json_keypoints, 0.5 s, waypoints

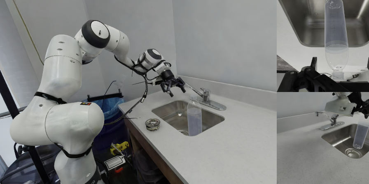R 585 133 121, -6 -71 -70, 100 -7 -1, 88. Camera 69 -427 430, 40 86 -32, 87 -47 -17
{"arm": {"points": [591.3, 218.2, 205.5, 531.1, 136.5, 121.9, 638.3, 129.2, 120.9]}}

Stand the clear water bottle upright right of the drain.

{"arm": {"points": [596.6, 218.6, 204.7, 537.3, 137.1, 120.2, 644.9, 130.5, 119.8]}}
